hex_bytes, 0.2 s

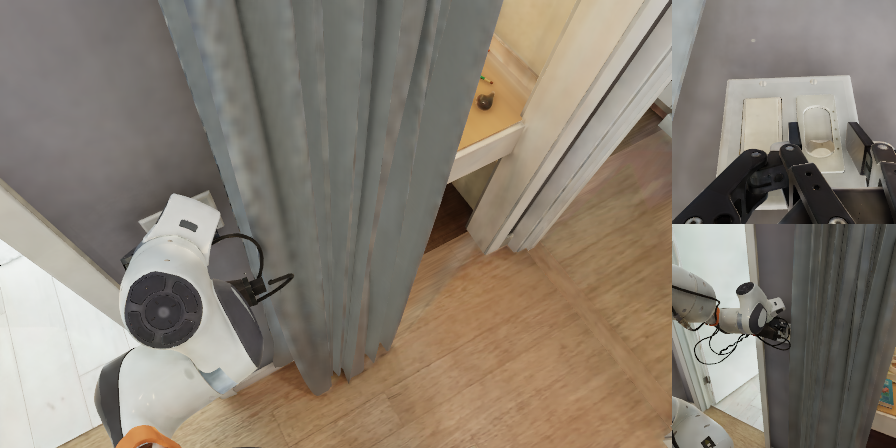R -261 671 339, -30 72 62, -90 0 -44, 38. Camera 1857, 0 88 47, 100 0 0

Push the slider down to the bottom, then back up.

8017F97ED8037F17F2FEB
